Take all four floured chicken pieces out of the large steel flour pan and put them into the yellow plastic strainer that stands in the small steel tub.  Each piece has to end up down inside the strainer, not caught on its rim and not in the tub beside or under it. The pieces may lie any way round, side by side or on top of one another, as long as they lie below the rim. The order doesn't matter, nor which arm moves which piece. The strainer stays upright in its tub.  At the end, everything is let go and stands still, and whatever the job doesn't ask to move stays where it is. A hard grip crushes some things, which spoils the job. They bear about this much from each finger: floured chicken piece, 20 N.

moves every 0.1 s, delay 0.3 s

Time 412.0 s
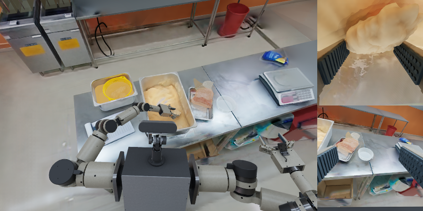C556 R635689337502537593596474508077e671708246 L542786425571565528464500593058e433726365

L460464507497493502500
L460465509497492502500
L460466511497493502500
L460467513497493502500
L460467514498493502500
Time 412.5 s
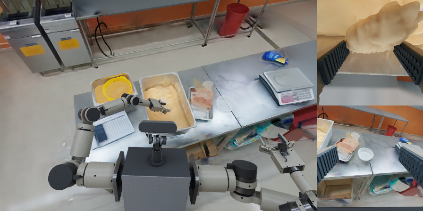C556 R635689337502537593596474508077e671708246 L522769426566569531454504589058e415702369

L460467515498493502500
L460467516497492502500
L460467517497492502500
L461468517497493502500
L461469518497493502500
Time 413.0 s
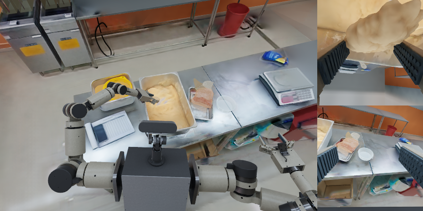C556 R635689337502537593596474508077e671708246 L500751434558574535443507582058e404687365

L460469519497493502500
L460469520497493502500
L460469520497492502500
L479483512499495501500
L496497504
